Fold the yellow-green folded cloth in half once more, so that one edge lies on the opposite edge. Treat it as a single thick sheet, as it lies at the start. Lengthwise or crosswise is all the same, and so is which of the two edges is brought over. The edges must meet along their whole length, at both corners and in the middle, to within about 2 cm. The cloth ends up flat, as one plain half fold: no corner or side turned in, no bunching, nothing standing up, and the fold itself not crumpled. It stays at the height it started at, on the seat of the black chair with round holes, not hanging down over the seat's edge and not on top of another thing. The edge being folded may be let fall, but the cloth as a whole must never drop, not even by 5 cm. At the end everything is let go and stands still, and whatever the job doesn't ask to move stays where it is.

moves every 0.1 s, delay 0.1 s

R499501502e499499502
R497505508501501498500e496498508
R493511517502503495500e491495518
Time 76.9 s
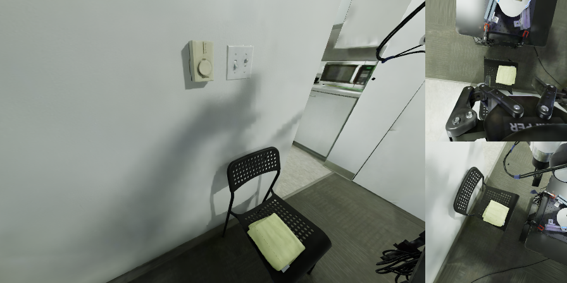C531 R631535323501598481417490445089e672448225

R488518528503504492500e484492531
R482527539504506488500e476491545
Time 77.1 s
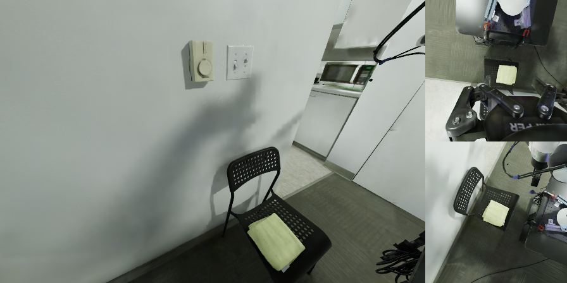C531 R630536325501598482417491445089e671448226

R475535549505506485500e467491558
R467543557507507483500e458493569
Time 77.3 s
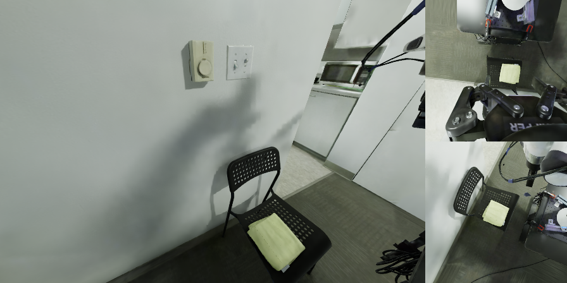C531 R627540329505599484415496447089e669447231

R458553562508506483500e449498577
R450564563509506483500e441505582
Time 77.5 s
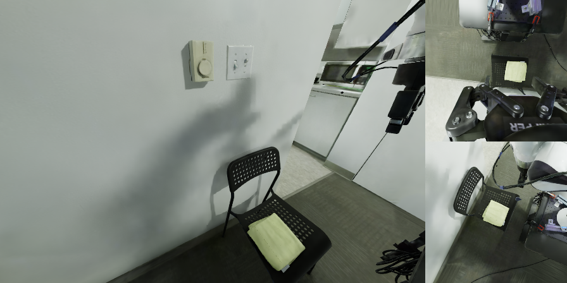C531 R623546336512599488414504450089e663445239

R442575561510505484500e434514585
R435586556511504485500e428525585
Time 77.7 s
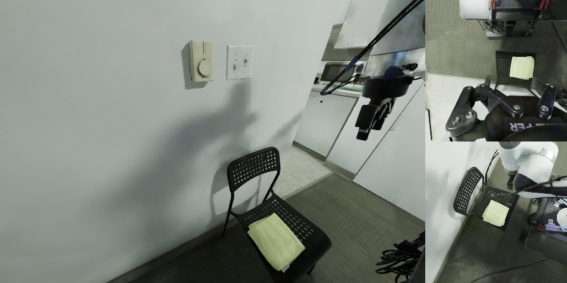C531 R615555343519598492413513452089e656446249

R429598548512502487500e425536582
R424608538512501490500e421547577
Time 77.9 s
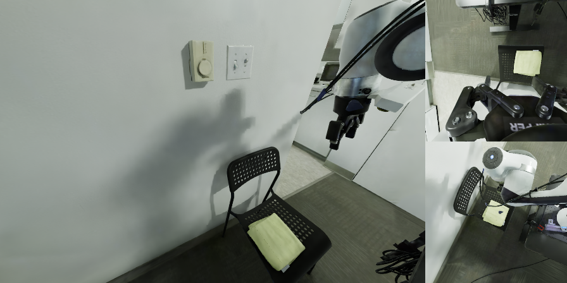C531 R606568349525597498414521454089e646448260

R422616526512500492500e420557569
R445584518508500495500e442546548
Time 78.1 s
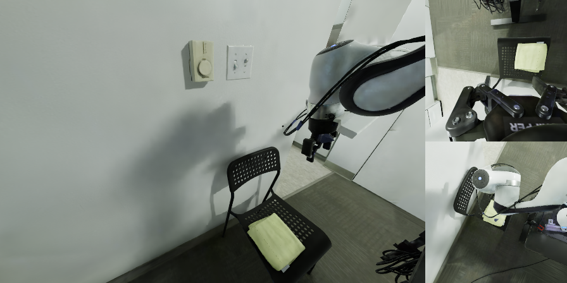C531 R594584353529596504415527455089e635454270

R446588508507500497500e444552542
R444594499507499499500e445558536
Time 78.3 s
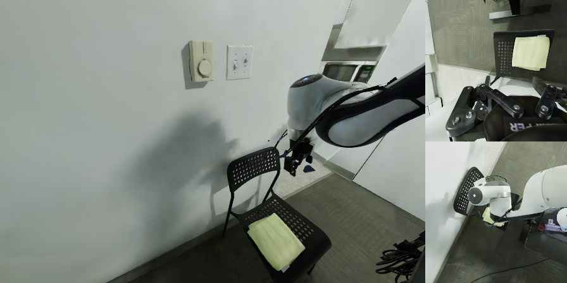C531 R585599353531595507416531456089e625461277

R439608486507499501500e442568533
R438621470506499502500e440578529
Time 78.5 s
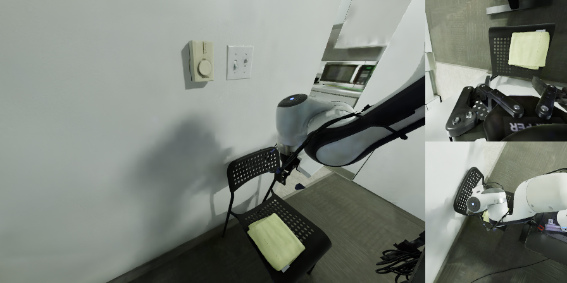C531 R578611352531595510416532456089e618469281

R456592476504499502500e456561520
R462589472503499502500e461562515
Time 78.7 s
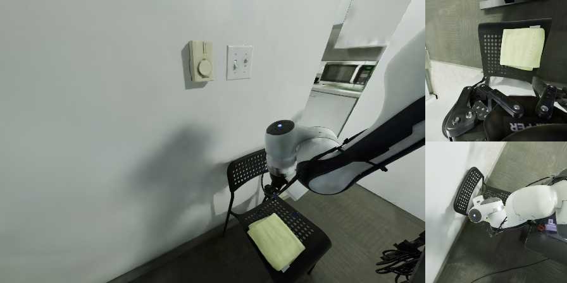C531 R569628345529595512416532455089e610478285

R467584469502500503500e466561511
R469585462501500504500e469563508
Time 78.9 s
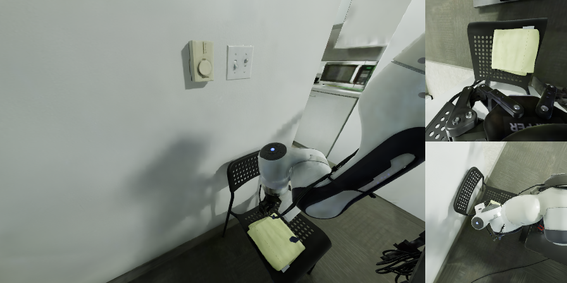C531 R565641339529595513416531455089e603487286

R473585456500500505500e471563505
R479576458500500504500e476558502
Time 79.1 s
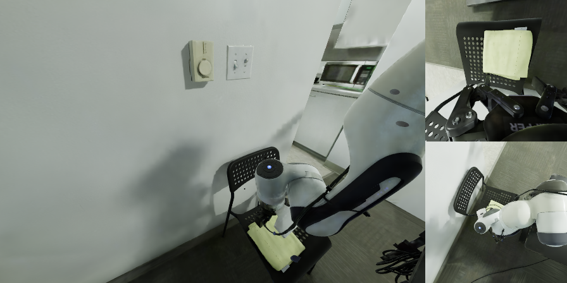C531 R561653333527596513416529454089e599494287

R485561467500501504500e482547501
R489541480e489533501
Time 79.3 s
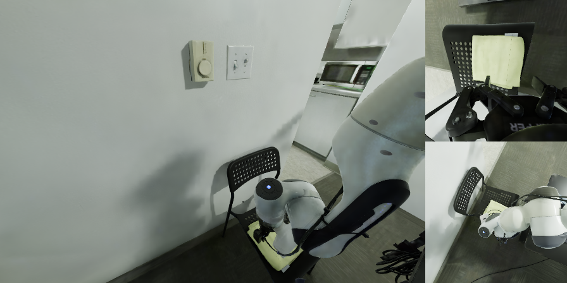C531 R559664325525596512416527454089e595502287

R491522493e495520502
R493509502
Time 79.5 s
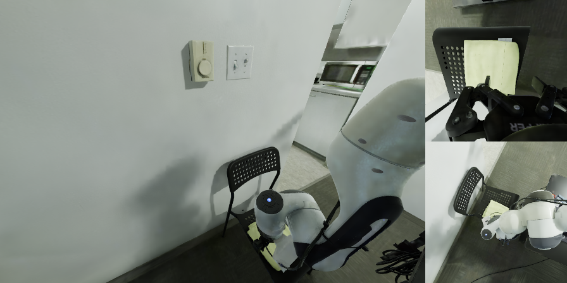C531 R558671320524596511415526454089e593507287

R494502505
R495500504
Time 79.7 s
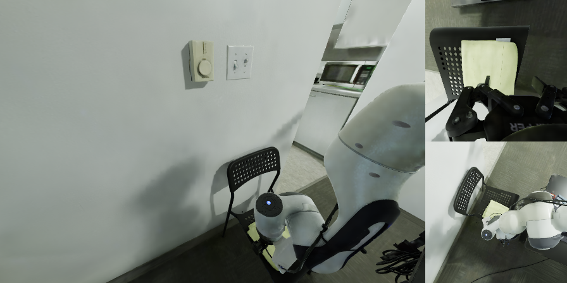C531 R558672320523597511415526454089e593509287

R497501503
R499501502
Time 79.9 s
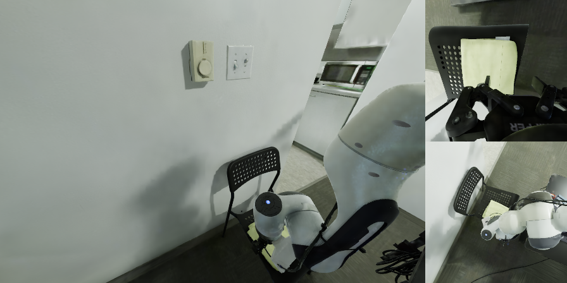C531 R557672321523597512415526454089e593509287

R499501501
hold
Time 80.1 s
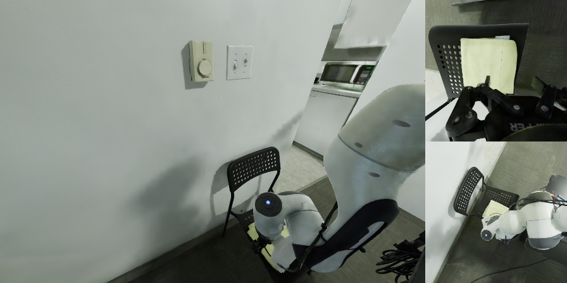C531 R557672321523597512415526455089e593509287

hold
hold
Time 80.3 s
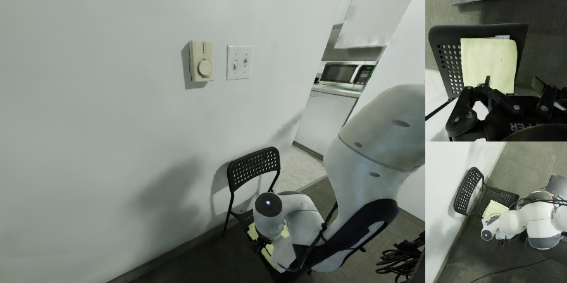C531 R557672321523597513415526455089e593509287

hold
hold
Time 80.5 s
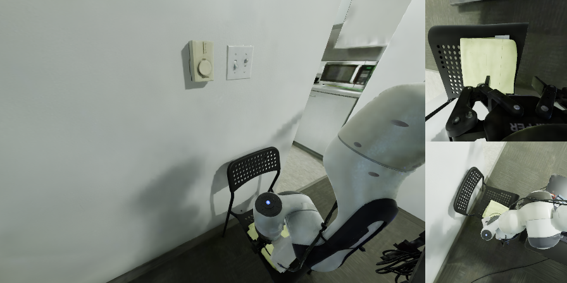C531 R557672321523597512414526455089e593509287

hold
hold
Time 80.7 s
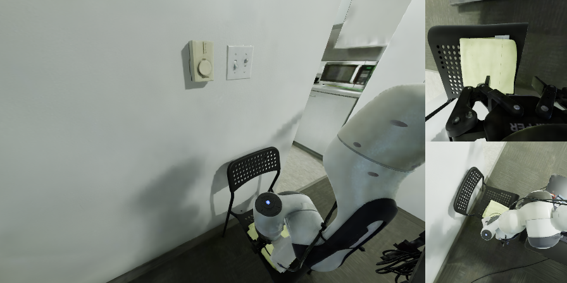C531 R556672321522597512414526455089e593509287

hold
R499506502503500493460
R496512503506500486460
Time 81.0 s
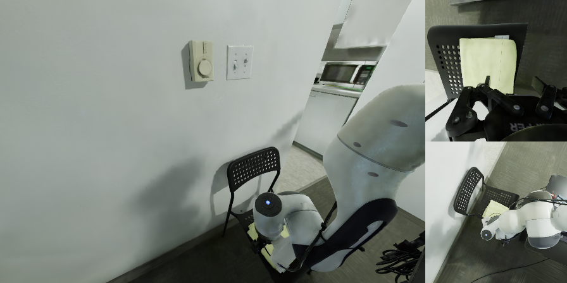C531 R557672321523597512415526455088e593509287

R492518504510500480460
R487523504512500478461
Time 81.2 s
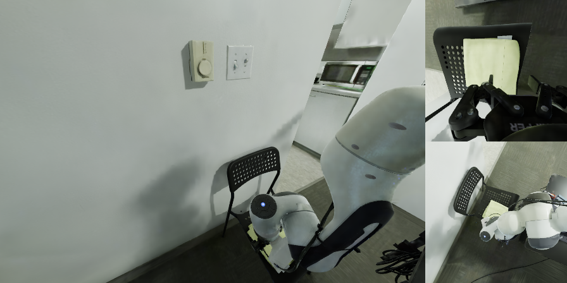C531 R557673322530594514416533456072e592512286

R485526505513500477471
R486527507513500477481
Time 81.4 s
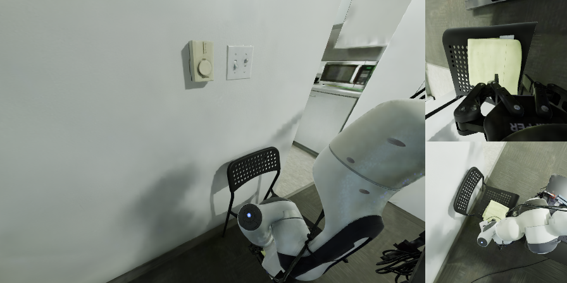C531 R556675322540590519421544458052e588517282

R486528509513500477491
R486529510512500478500
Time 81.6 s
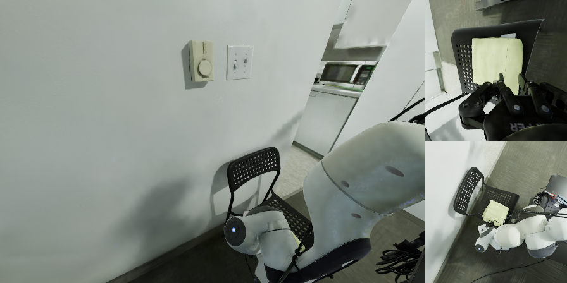C531 R555678322553581526429559462038e585529276

R488533508509500485500
R489536506505500492500
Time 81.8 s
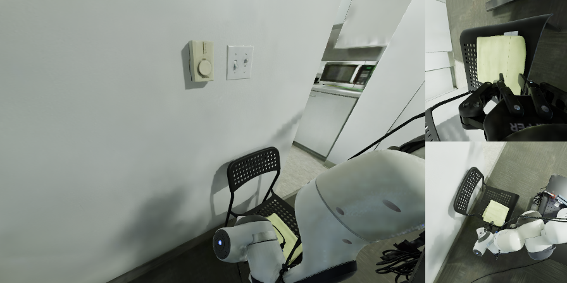C531 R555681323560575530434567466038e584537274

R490529504502499497500
R495524504
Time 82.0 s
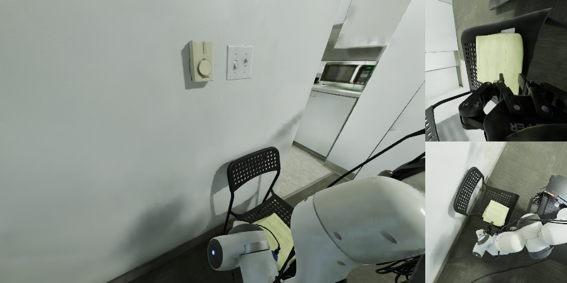C531 R554685324562571533436570469038e586547271

R497518504
R497512501497499499500
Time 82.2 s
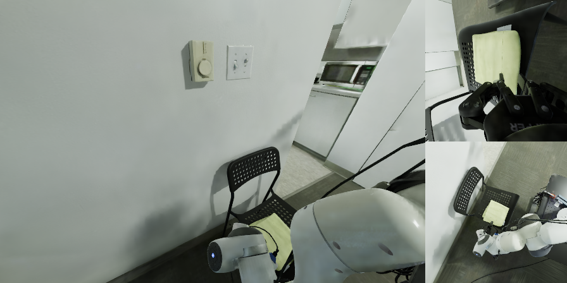C531 R554689325563570534436571470038e587553271

R499509501497499499500
R502507500496499499500
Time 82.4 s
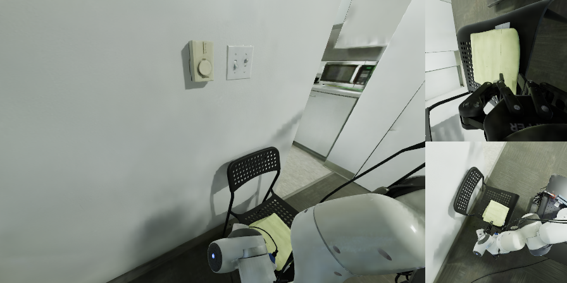C531 R554691325563570534436571470038e588556271

R503506500496498499500
R504506500496498499492
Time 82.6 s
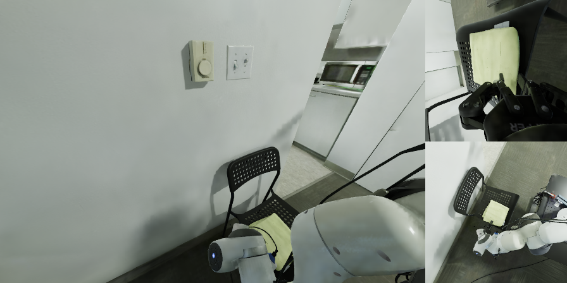C531 R555692326563570534436571471038e589557271

R504506500496498499492
R502506500496498500493
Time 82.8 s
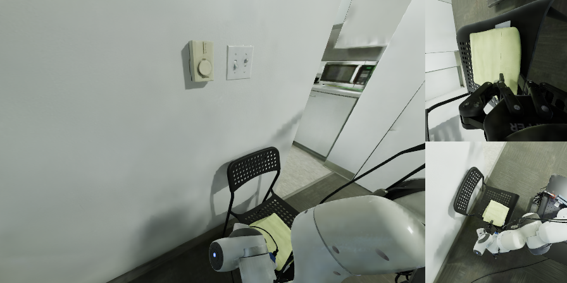C531 R556692326563570533437572471033e589558271

R500507499497498500492
R499508499497498500492
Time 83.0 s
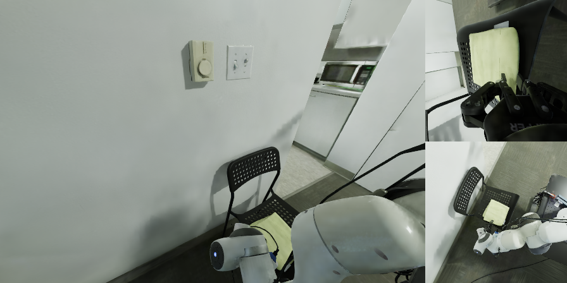C531 R557693327564570533437572471029e589558271

R497507498497497500473
R497506498496498500479
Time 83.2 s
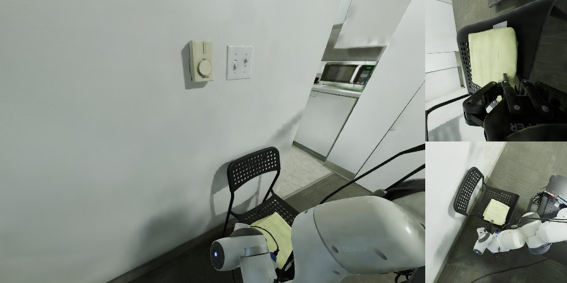C531 R557693327564570533437572471020e590559271

R496505498496498500481
R496503498496498500491
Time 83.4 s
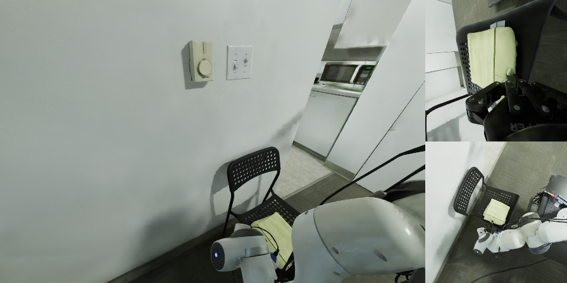C531 R557694327564570533437572471009e590559271

R496503498496498500492
R497502497496498500492
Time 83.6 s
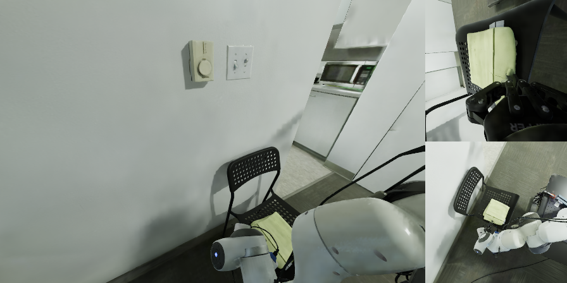C531 R557694327563570533437572471009e590560271

R497502497497498500492
R498502497
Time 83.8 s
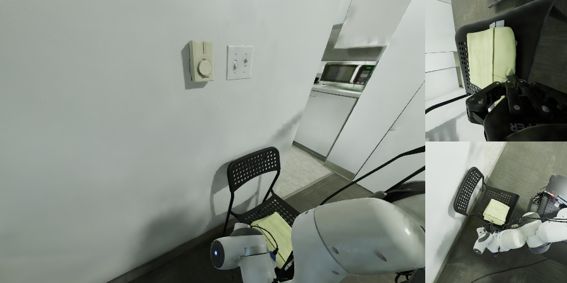C531 R557694327563570532437571469009e590560271

R498502498
R498502498
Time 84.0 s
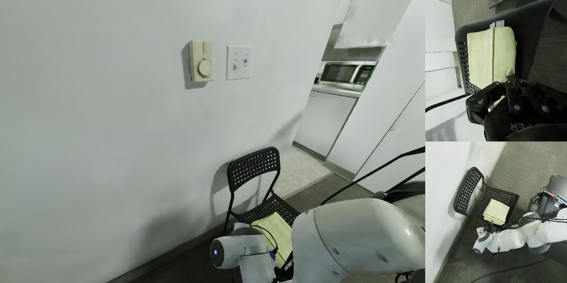C531 R557694327563571532437571468009e590560271

R499501499
hold
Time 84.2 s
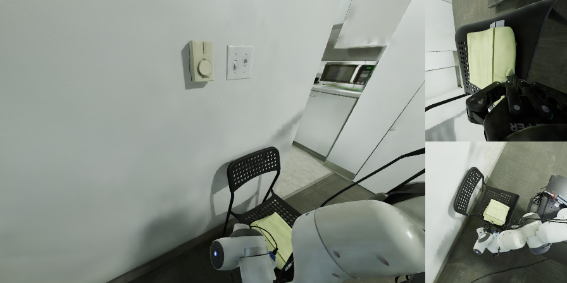C531 R556694326563570532438571467009e590560271

hold
hold
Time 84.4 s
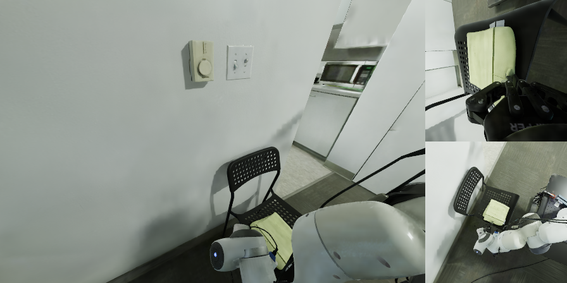C531 R556694326563571532438571467009e590560270

hold
R501495500499500503492
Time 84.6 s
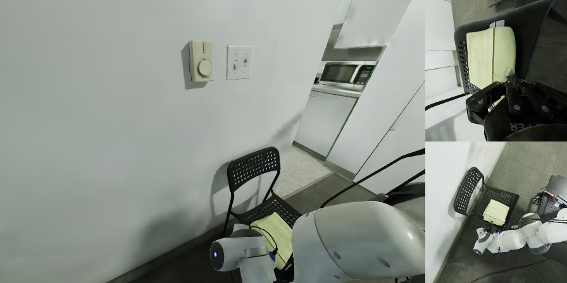C531 R556695326563571533437571467009e590560270

R501489500497500506492
R503480500495501510492
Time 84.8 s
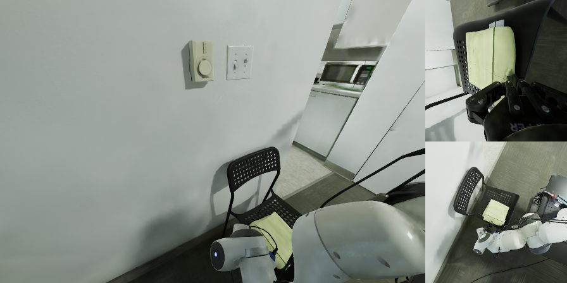C531 R555695327561572533437570466009e590559271

R505471499493502514492
R509464497491502517492
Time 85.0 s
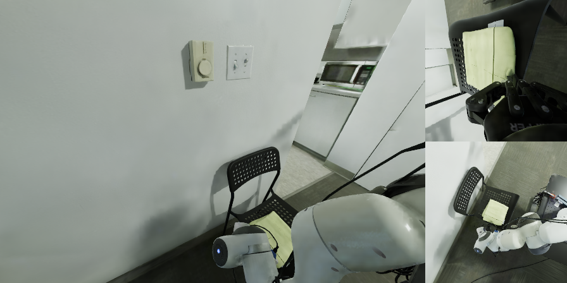C531 R554695328557576532433565464009e588554272

R513458494490502518492
R518456490489502518492
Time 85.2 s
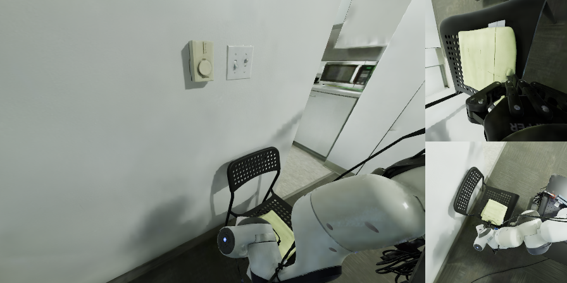C531 R553693330549582528427557462009e587545276

R519456486488501519492
R520457483486500520492
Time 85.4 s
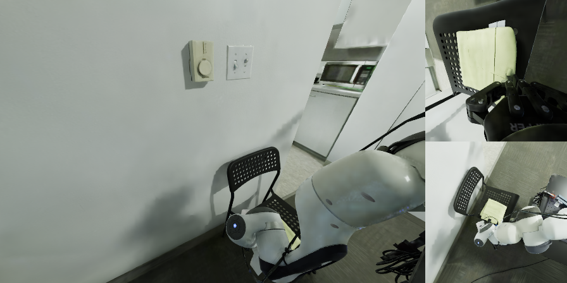C531 R554689332540588524421547461009e588535281

R520459482486499520492
R520460484485499521492
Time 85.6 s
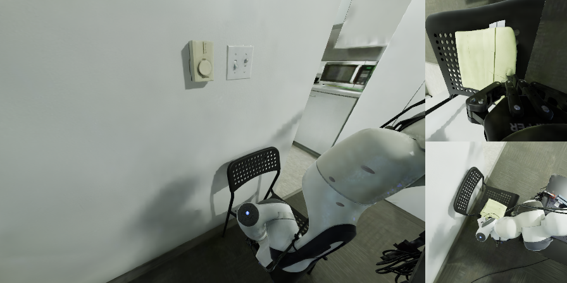C531 R555685332531593519416536459009e590527286

R520461485486499521492
R519463486486498522492
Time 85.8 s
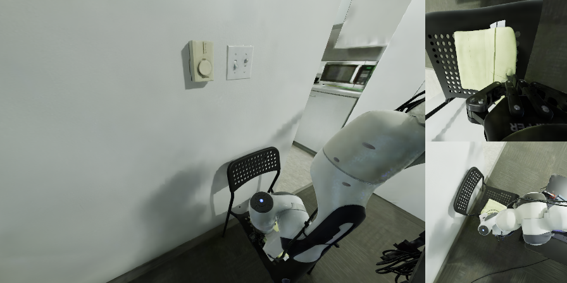C531 R558681333520597513413524457009e594520292

R519465488486498522492
R518468489487497522492
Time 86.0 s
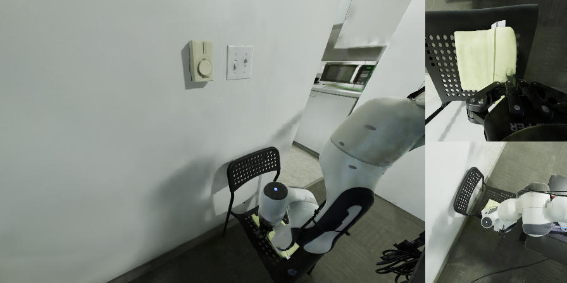C531 R560678333509599507411511456009e601515298

R517470490487497522492
R516472492487497523492
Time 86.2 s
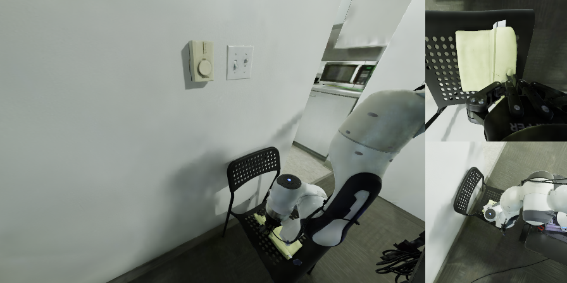C531 R563676334498600501410499456009e610513306

R514474493487497523492
R513476496488497524492
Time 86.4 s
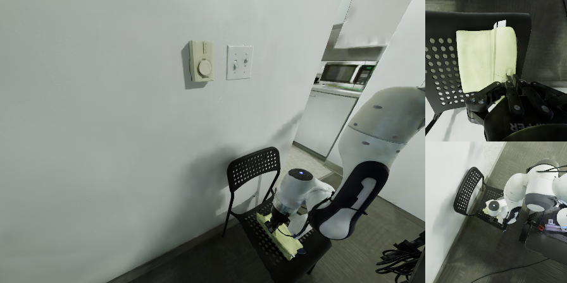C531 R567673334488599494411487456009e622512313

R511481498489498525492
R510486498489498526492
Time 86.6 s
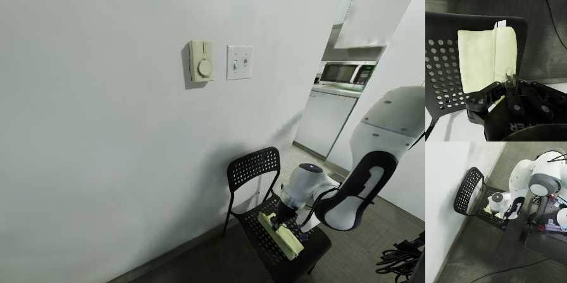C531 R571671336478597488413475457009e637513319

R509489498489498526492
R507492500489497526492
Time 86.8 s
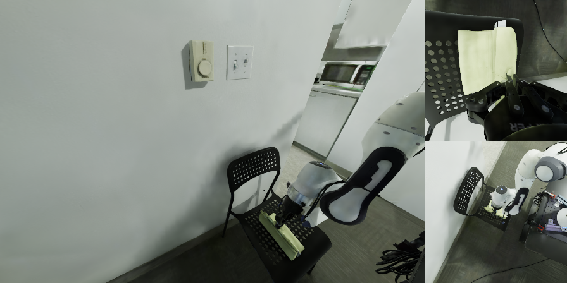C531 R574670336467593483416463460009e653518323

R506492503489498527492
R504494507490498527492
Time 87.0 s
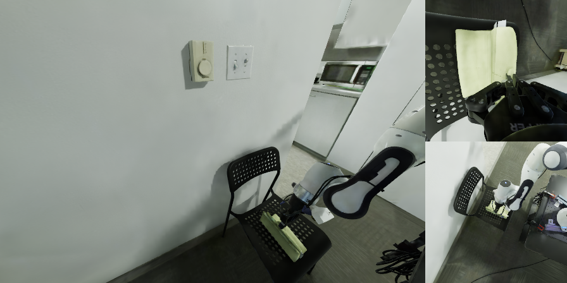C531 R578669336457587477421451462009e670525323

R503496510490498527492
R502498512490499527492
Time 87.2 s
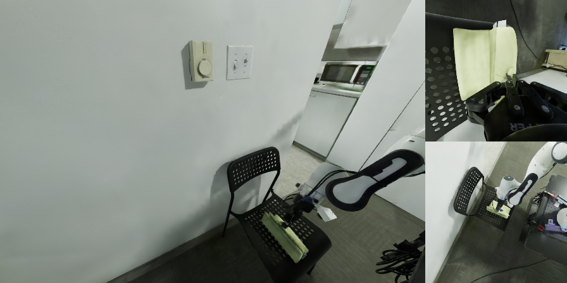C531 R581669336447580471428440465009e684534319

R502499513490499527492e538557468
R502501515490500526492e520549474
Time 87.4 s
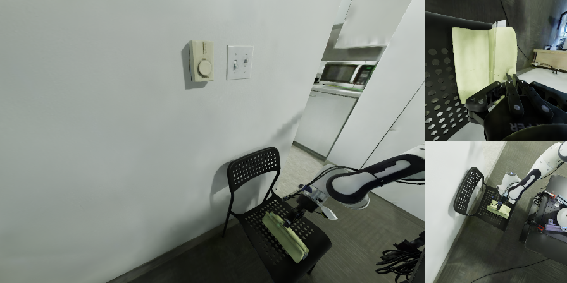C531 R583670337438571467436430469009e694543314

R504502515491499525492
R504501516492498522492
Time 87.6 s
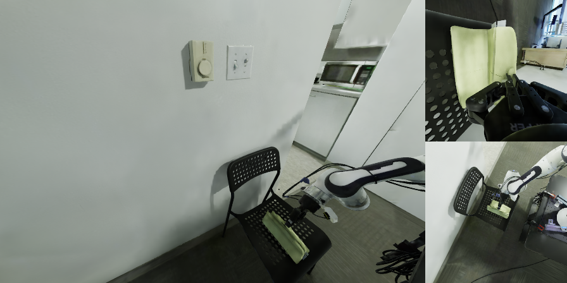C531 R585672338429561464445420475009e698550310

R505500516493498520492
R503498513496497514492
